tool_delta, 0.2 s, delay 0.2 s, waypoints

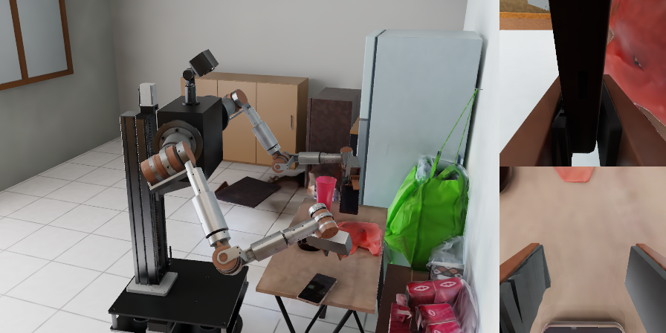R 294 864 1479, 30 81 50, 86 -1 -51, 45. L 449 790 1875, -2 28 -96, 1 96 28, 11. Base. Head 0 54. Camera 941, 0 34 94, 100 0 0

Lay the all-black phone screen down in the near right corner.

R501500499500500500500 L538393461508508554489 B500500500 E500499
